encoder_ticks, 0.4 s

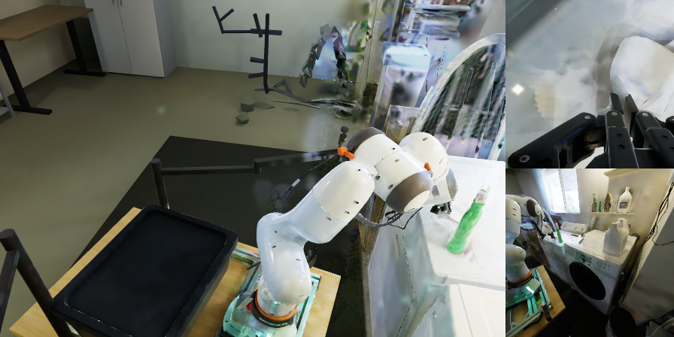R joints 32 32 23 -105 -63 159 130, 605 -445 36, 32 -43 -84, 81 -33 48, 8. Camera -572 -165 948, 74 32 -59, 39 -92 0
2410,2413,2310,856,1326,3854,3523,8

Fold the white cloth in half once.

2410,2418,2311,863,1328,3854,3520,0
